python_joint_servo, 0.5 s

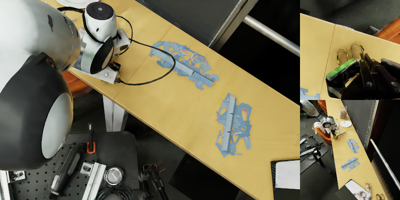R joints -8 34 -7 -117 9 151 -4, 567 -156 34, 0 2 -100, 32 95 2, 8. Camera 156 -197 852, 34 -16 -93, -5 -99 15
arm.servo_j([-0.144, 0.599, -0.125, -2.045, 0.164, 2.633, -0.061])
arm.gripper.move(0.008)

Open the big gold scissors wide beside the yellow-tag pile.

arm.servo_j([-0.166, 0.659, -0.099, -1.993, 0.194, 2.639, -0.067])
arm.gripper.move(0.000)
